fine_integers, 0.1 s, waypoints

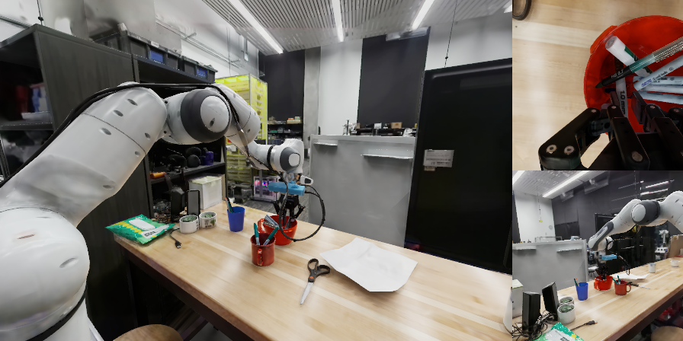R 689 -82 69, -15 0 -99, -10 100 1, 22. Camera -35 -407 447, 82 54 -19, 55 -84 -1
68866,-8203,6905,1445,-29898,-48,2247

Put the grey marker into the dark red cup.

69142,-8203,6734,1351,-29938,-18,2165
